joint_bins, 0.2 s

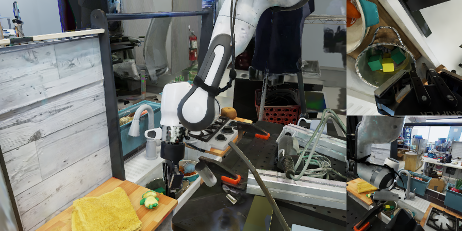R joints -29 68 23 -110 -33 163 -36, 494 73 94, -12 27 -96, -77 59 26, 22. Camera 80 676 646, 52 -77 -37, -83 -56 0

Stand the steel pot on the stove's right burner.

127 128 129 129 129 127 127 63
